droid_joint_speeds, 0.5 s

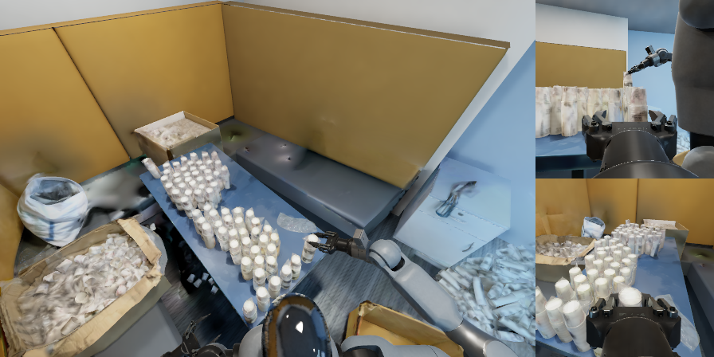R joints -83 -1 64 124 83 -34 -27, 428 -136 262, 46 74 -49, 85 -52 1, 40. L joints 139 -66 -74 -117 -66 -32 82, 138 256 128, 61 -79 10, -79 -61 0, 82. Camera -43 57 1143, 68 -1 -73, 0 -100 0

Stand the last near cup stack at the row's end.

[-0.17, 0.04, -0.15, 0.04, -0.18, 0.23, 0.07, 0.78, 0.00, 0.00, 0.00, 0.00, 0.00, 0.00, 0.00, 0.20]
